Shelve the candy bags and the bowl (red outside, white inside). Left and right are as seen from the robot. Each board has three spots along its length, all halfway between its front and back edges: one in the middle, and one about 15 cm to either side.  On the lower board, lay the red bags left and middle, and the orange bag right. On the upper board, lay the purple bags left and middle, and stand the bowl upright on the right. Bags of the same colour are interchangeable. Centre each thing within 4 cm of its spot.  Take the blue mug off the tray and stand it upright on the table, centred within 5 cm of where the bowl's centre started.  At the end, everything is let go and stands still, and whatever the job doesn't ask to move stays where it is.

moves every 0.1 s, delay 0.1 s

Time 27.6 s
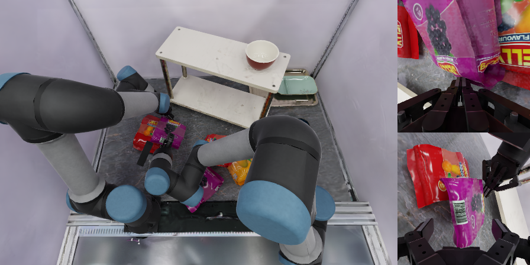C560 R454705358491563577547434559085 L456720400553583482421556526001

hold
hold
R501507504503498495500
R501513509505495490500
R500518514505494489500
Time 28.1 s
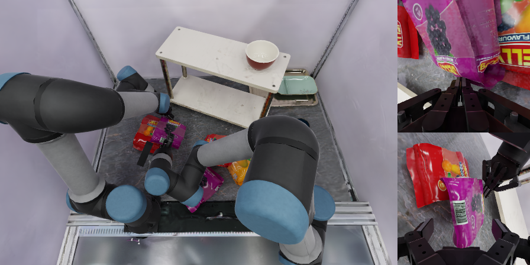C560 R454707358492562578544432559085 L456720400553583482421556526001

R499517516503495492500
R499515518502498496500
R500514519
R500513520
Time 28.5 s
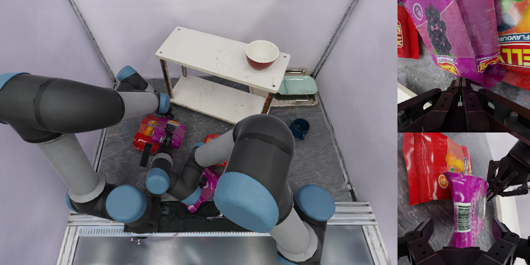C560 R454713364494559580534425558085 L456720400553583482421556526001

R499514520
R499513519
R499512517
R500506510499500500460
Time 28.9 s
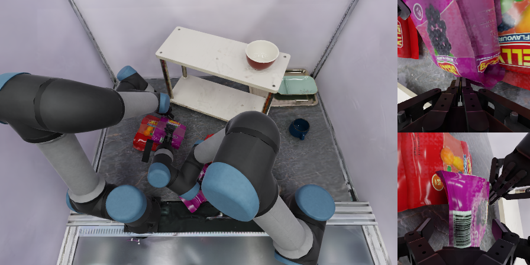C560 R454717371494559580534425557085 L456720400553583482421556526001

R500500505499500500460
R500495501500500500460
R500494501500500501460
R500494501500500501460 L494491502
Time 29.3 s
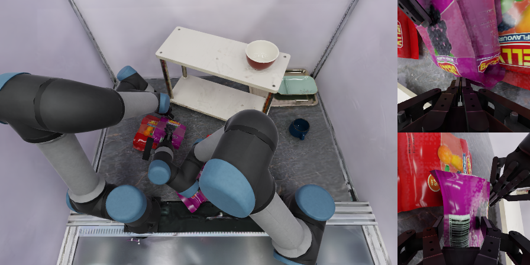C560 R454718373494559580533425558048 L456720400553583482421556526001

R500494500500500501460 L489481504
R501489497500500500465 L474473511
R501482495500500500466 L463472516
R501474493500500500467 L453473520
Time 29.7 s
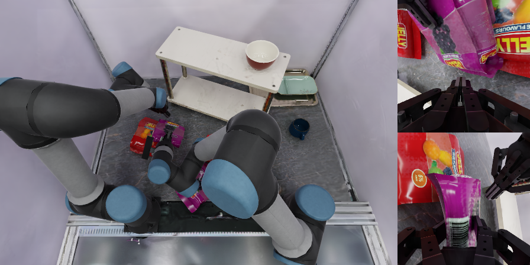C560 R454715372494559580534425557032 L451714401552583481421556525001

R500472493500500500469 L451474520
R501473494500500500469 L459479518
R501476495500500501469 L468484515
R501484497 L484491509
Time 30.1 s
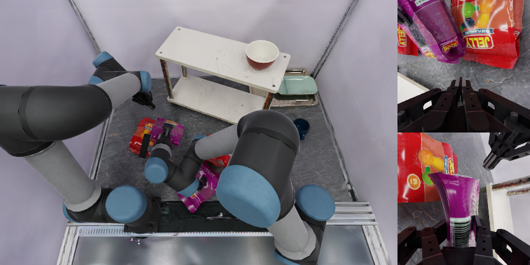C560 R454707370494560580533425558031 L434707407552583481421556525001

R500492498 L493495506
R500498499 L500498503
R500498500 L500498503
R500498500 L500498503
R500498500 L500498503
L500499502
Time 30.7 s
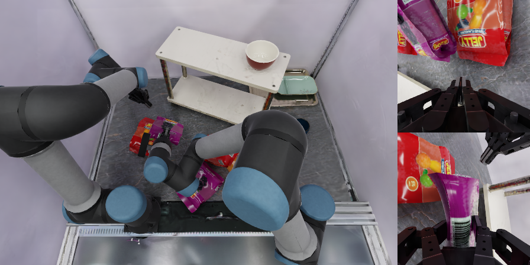C560 R454704370494559580534426558031 L432705408553583482421556526001

hold
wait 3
R505487500500500498490 L503510505499496496499
R509476500501501497490 L506520508498492493499
R516456501501501495490 L507527510497489491499
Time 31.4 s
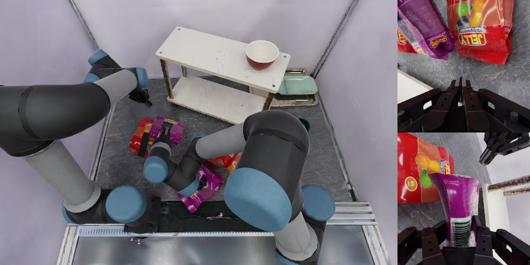C560 R454701370495559580533425557031 L432707409555582483422558524001

R520447502502502495490 L507526508497489491499
R524437502502502494490 L504516505498493494499
R524437503502502493490 L502508500498497498499
R524436503502502493490 L500501498
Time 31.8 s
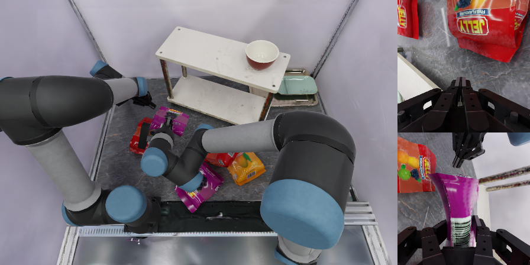C560 R462682370500558582529422555031 L434714413564576488426565514001

R524436504502502493490 L500501498
R525436505502502493490
R525436506501502493490
R526436507501502492490
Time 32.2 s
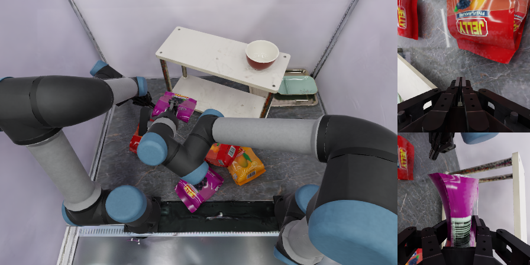C560 R470660371507555583523418553031 L434714412564576487425565514001

R527437509502503492490
R530439514502503492490
R532442518502504492490
R536448527502504492490
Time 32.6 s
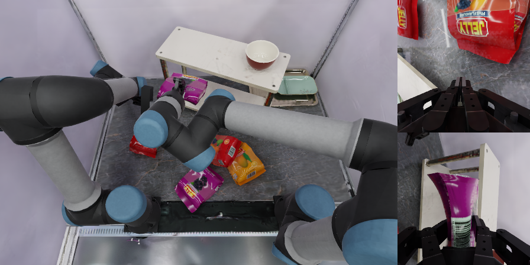C560 R481638375515553584517415550031 L434714412564576487425565513001

R538454533502505491490
R539466542501504492490
R537474545501505492490
R529486541501503494490
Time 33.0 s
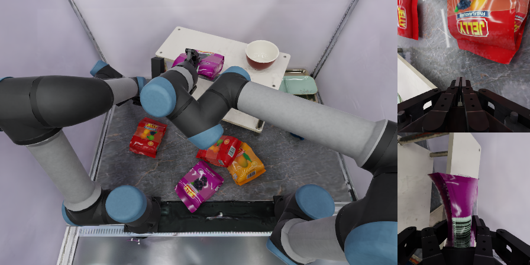C560 R494622387525549584511413548031 L434714412564576487425565513001

R521493533501503495490
R516501532
R516506536
R518509542
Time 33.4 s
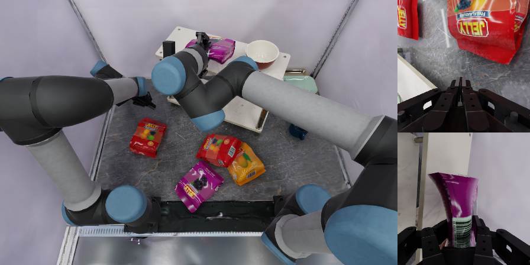C560 R502620400530546583508412546031 L434714412564576487425565513001

R520511545
R519513542
R517515538
R513517531
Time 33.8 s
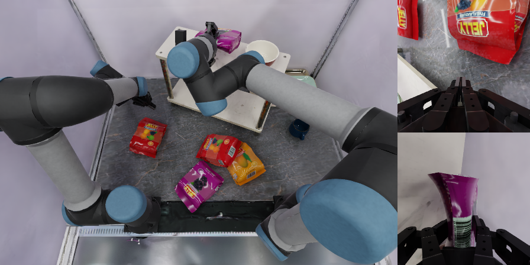C560 R509623415530546583508412546030 L434714412564576487425565513001

R512518527
R507518518
R505517512
R501512506
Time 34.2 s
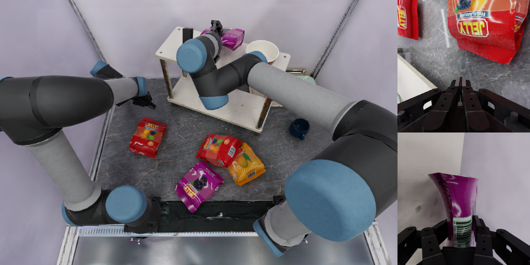C560 R512628423530546583508412546030 L434714412564576487425565513001

R501507503
R500503501
R500502501
R500502501
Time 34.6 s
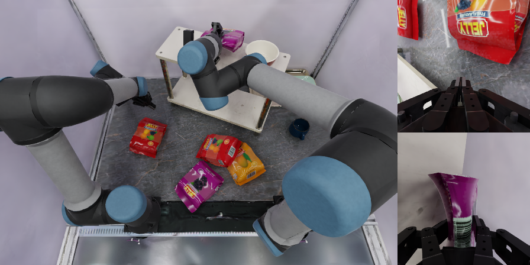C560 R513630424530546583508412546030 L434714412564576487425565513001

R500502501
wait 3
R500501501500500500540
R500501501500500500540
R500502500500500500540
R500503500500500500540
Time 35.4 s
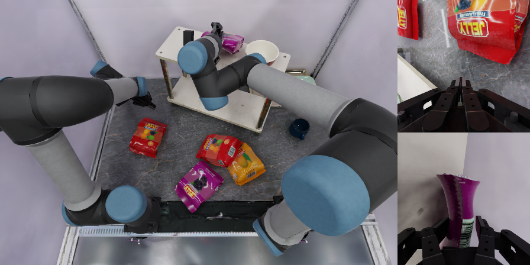C560 R513631424530546583507412547045 L434714412564576487425565513001

R498508499500500500534
R496513499500500500521
R493516493499500500509
R491514487
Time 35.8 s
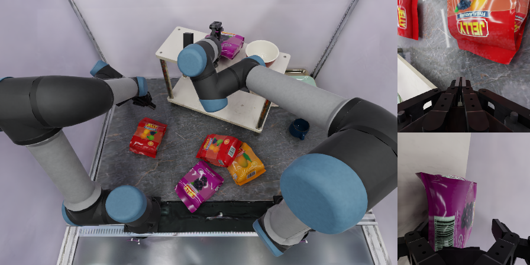C560 R512633424530547583508412547085 L434714412564576487425565513001

R488509478
R487503473
R486499468
R485497467
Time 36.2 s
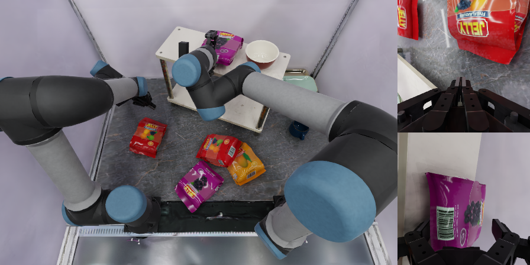C560 R508636417530547583507412547085 L434714412564576487425565513001

R483493463
R482488460
R485488465
R488489472
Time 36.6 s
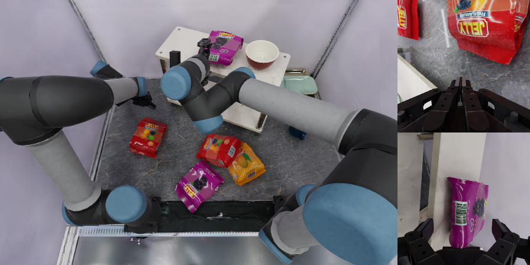C560 R502634404530547583507412547085 L434714412564576487425565513001

R493494485
R496496493
hold
hold
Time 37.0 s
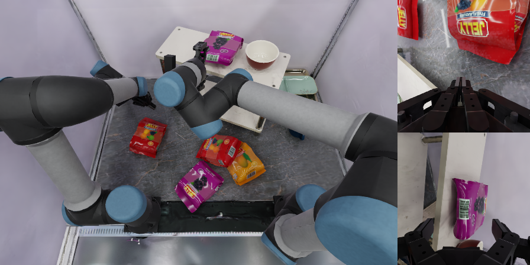C560 R500632399530547583507412547085 L434714412564576487425565513001

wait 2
R492508494500497501500 L499503488501503500499
R483517488499495502500 L498505475501506500499
R469533478498491504500 L497507468501507501499
R460542472497488504500 L497508470501506501499
R453551467497486505500 L498506482501504501499
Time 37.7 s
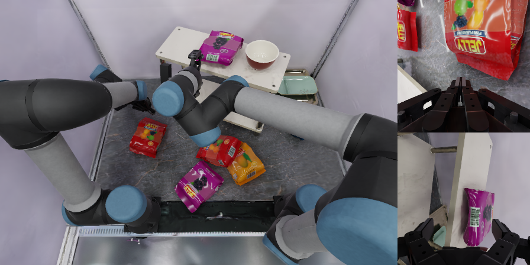C560 R493639394523549584507413549085 L434716404562576484426564518001

R452553466496486505500 L499502492
R451554465495486505500
R451554464495486505500
R451554465495487505500
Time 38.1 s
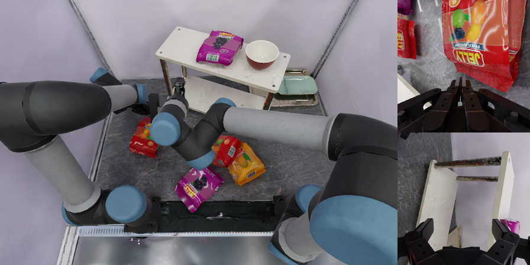C560 R475657381504554584503416554085 L433717400562577483426564520001

R451555465494488505500
R451556466493488504500
R452556466493488504500
R453558468494489504500
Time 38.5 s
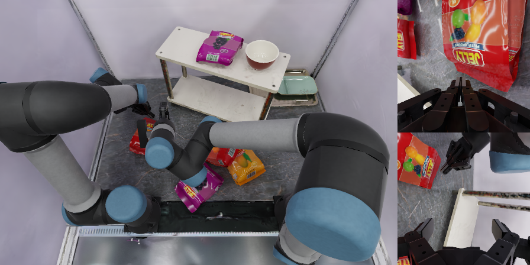C560 R457676369488560579500420560085 L433717400562577483426564521001

R453558469494489505500
R456559475495489504500
R460558481496489504500
R472548491499492502500
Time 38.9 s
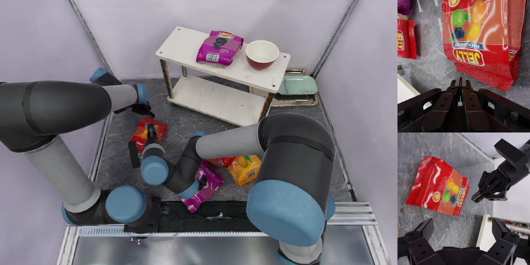C560 R441696358474564572496424565085 L433717400562577483426564521001

R480537498500494502500
R491519501501497501500
R496509501
hold
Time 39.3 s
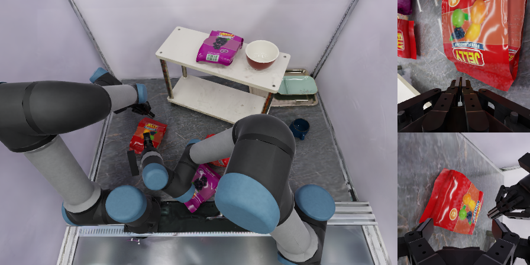C560 R434707357467563570493424565085 L433717400562577483426564521001

hold
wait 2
L499509501500498500499
L497518503500497500499
L497522502499497500499
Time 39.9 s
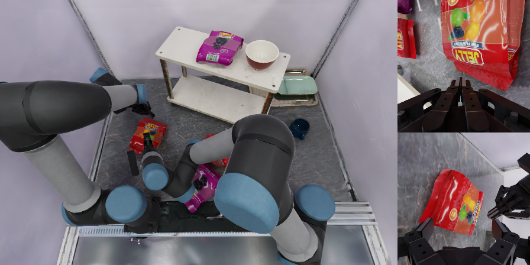C560 R434708357467563570493424565085 L433718401562577484426564521001

L497519500
L499516498
L500515498
L501513500
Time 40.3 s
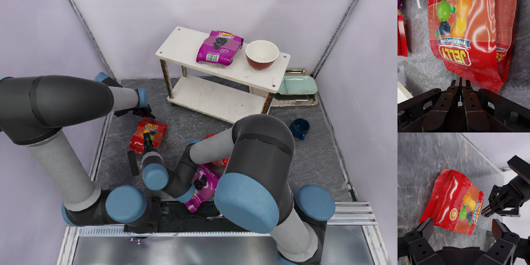C560 R434708357467563570493424565085 L432724402562577485425564519001

L501512501
L502511502
L502511502
L502508501
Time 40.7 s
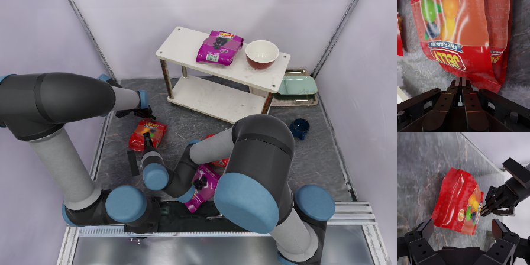C560 R434708357467563570493424565085 L432727403562577485426564519001

L501505499
L501503498
L501503498
L501503498
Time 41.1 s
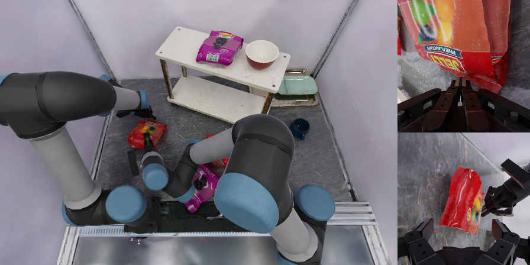C560 R434708357467563570493424565085 L432729404562577485425564519001

L501503498
L501502498
L501501498
hold
hold
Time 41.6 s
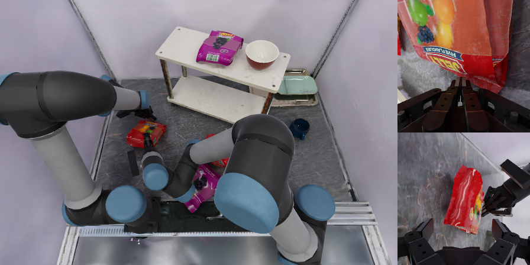C560 R434708357467563570493424565085 L433729404562577484425564519001

hold
R495505507500500495500
R490510515500500491500
R489515521501502492500
R492516522502504497500
R495517521502506500500
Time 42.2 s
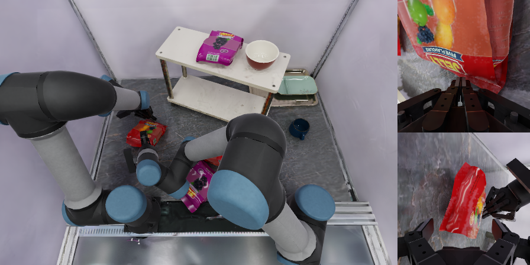C560 R432712362473565571488425564085 L433729403562577484425564519001

R495516522502506500500
R496515521501505500500
R495514520501503500500
R497506512501502501460
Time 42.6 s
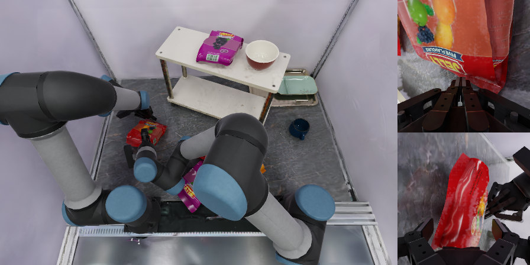C560 R430718370478564574491423564085 L433729403562577484425564518001

R497499505501501501460
R499494501500500501460
R499493501500500500460
R499492501500500500460 L495490502
